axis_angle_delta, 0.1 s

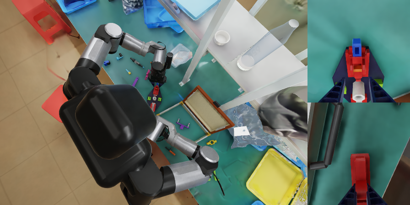R 149 -101 39, 4 -13 -99, -94 -35 1, 14. L 335 163 68, -14 -14 -98, 68 -73 1, 34. Camera 118 -109 1044, 13 19 -97, 81 -58 0

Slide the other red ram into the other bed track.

right position: 0.1 1.6 0.4; rotation: 0.94 0.33 0.02 1.8; gripper: 0.0
left position: 0.0 0.0 0.0; rotation: -0.13 0.94 -0.33 0.1; gripper: 3.3
